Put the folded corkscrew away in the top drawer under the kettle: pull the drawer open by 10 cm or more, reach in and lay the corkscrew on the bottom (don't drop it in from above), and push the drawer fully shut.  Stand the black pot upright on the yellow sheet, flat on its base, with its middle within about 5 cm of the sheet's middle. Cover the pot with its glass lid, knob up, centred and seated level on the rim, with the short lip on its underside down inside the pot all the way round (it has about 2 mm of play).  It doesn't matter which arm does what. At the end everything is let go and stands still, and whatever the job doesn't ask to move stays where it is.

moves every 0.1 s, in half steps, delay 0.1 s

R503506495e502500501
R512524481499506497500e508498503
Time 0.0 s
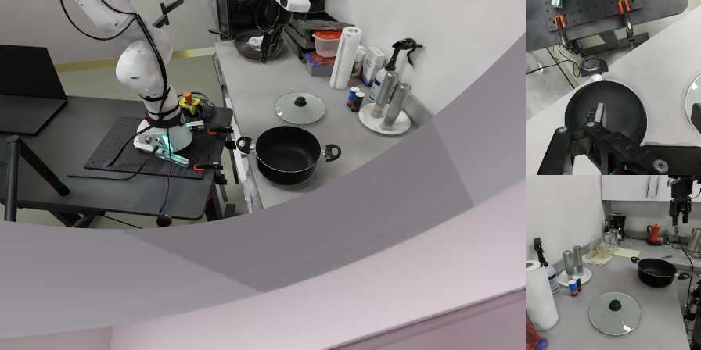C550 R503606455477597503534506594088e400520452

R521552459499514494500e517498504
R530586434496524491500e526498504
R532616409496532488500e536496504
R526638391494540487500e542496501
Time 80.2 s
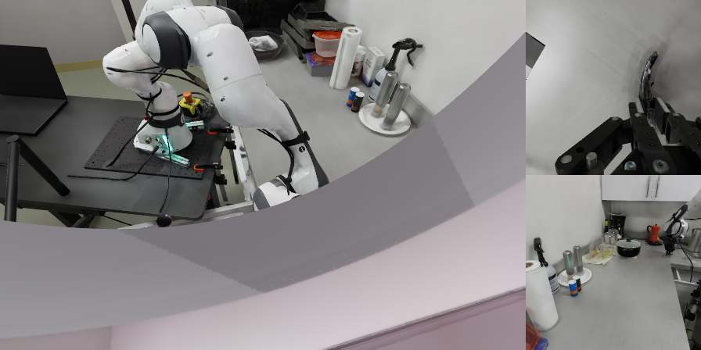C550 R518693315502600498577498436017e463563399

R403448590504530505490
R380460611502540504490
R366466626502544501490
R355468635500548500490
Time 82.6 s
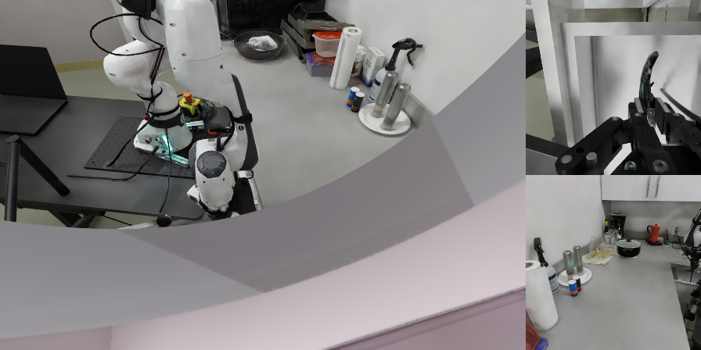C550 R466701355497600502523502403017e451540412

R496496507
R497500505
R498502503
hold
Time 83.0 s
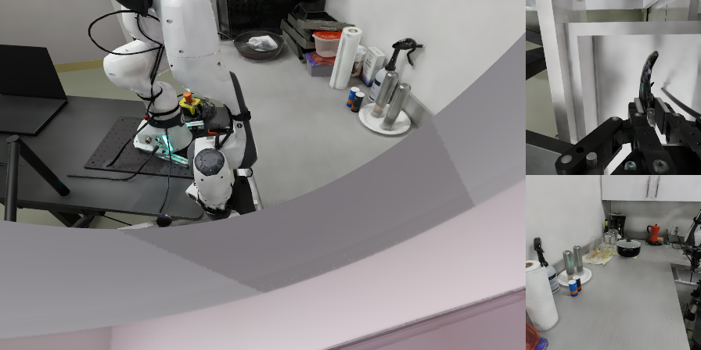C550 R465700356497600502522503403017e450539412

hold
hold
R500522500
R500542500
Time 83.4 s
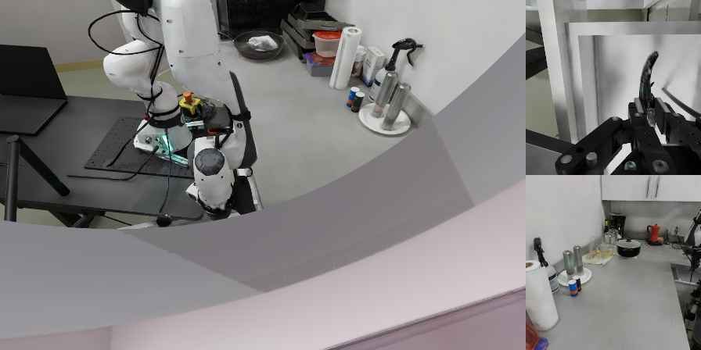C550 R465700356497600502523503403017e450540412

R497562501
R496580495
R496592491
R500598488
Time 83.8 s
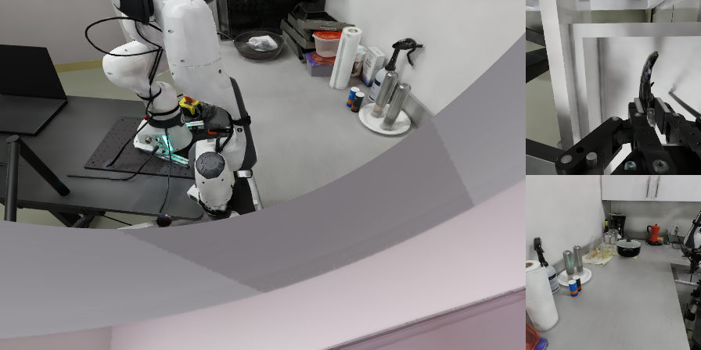C550 R465707359497600503522504403017e451543407

R502598485
R504596483
R503592481
R503590481
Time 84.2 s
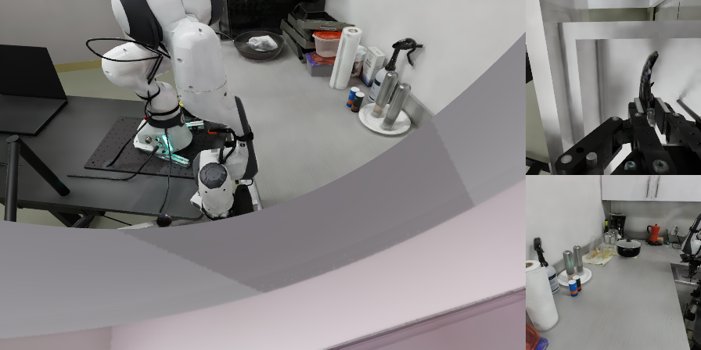C550 R465717359497600503522504403017e454551401

R502590482
R501590484
R501592484
R500592486
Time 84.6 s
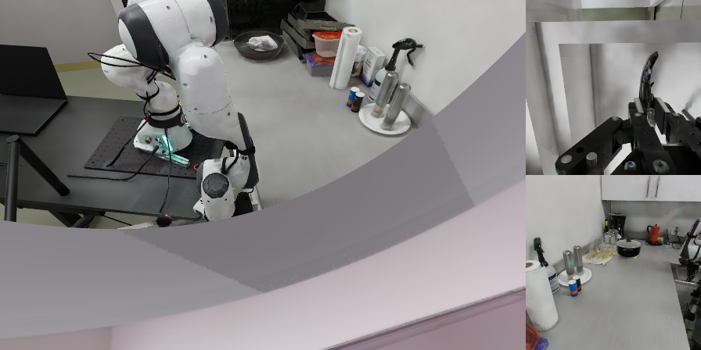C550 R465725359497600504522504403017e455558395

R500574486
R499570487
R499564487
R499554487
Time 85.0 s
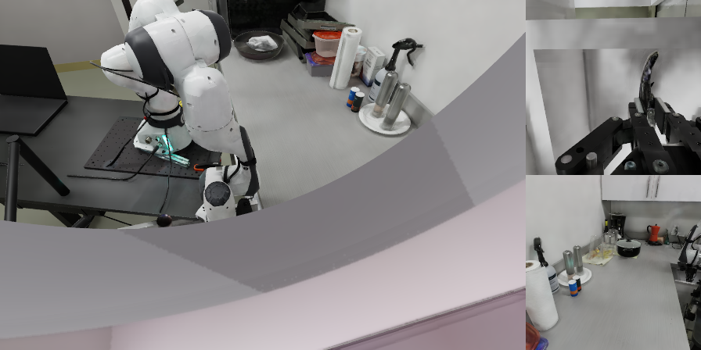C550 R466734358497600504522504403017e457566391

R498552489
R498550489
R496544491
R496544491
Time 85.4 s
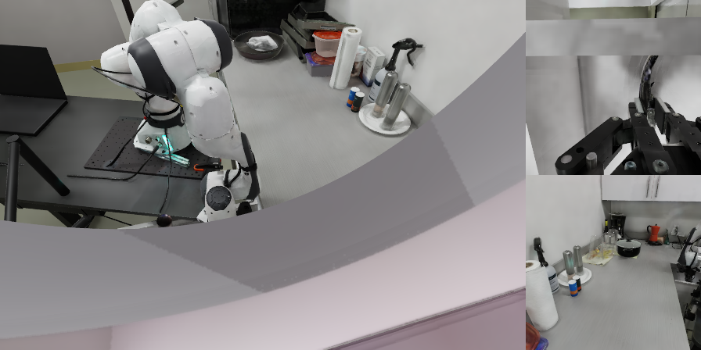C550 R466738357497600504522504403017e457570389

R496544491
R495540492
R495538492
R493536493
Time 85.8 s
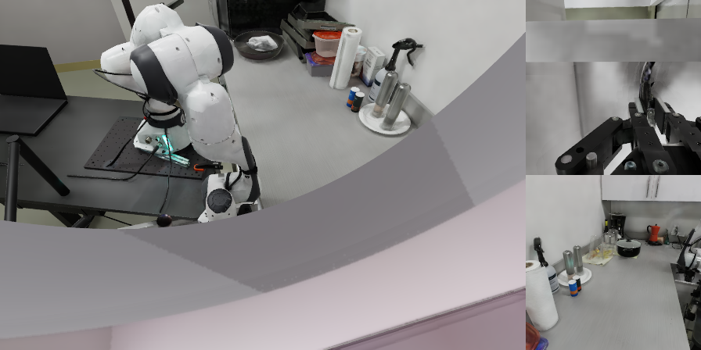C550 R466740357497600503522504403017e457572388

R493534493
R494534494
R494532494
R493530496
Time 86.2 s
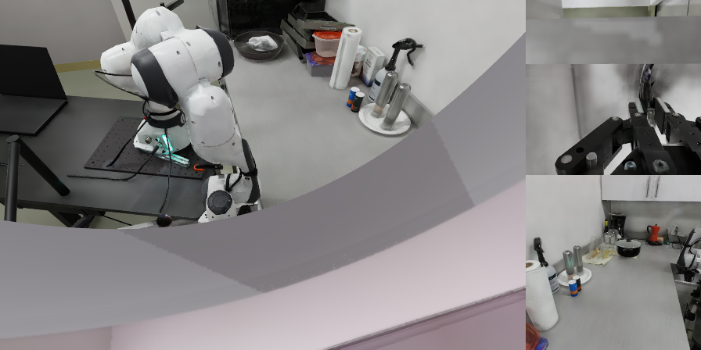C550 R466741357497600503522504403017e457574388

R493528496
R493526496
R493524496
R493524496
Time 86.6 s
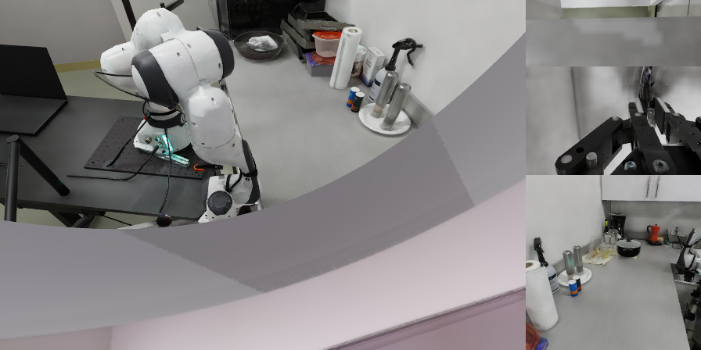C550 R466742357497600503522504403017e458575388

R493522496
R495518497
R499510497
hold
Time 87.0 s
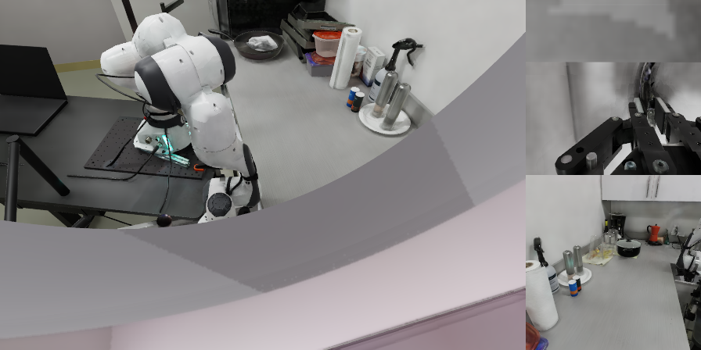C550 R465745356497600502523503403017e458577387

hold
hold
hold
hold
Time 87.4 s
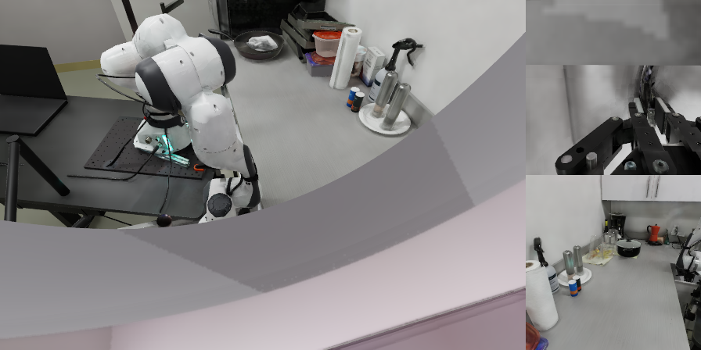C550 R466745356497600502523503403017e458577387

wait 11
R499498502500500500517
R499498502500500500517
R499498502500500500517
R499498502500500500510
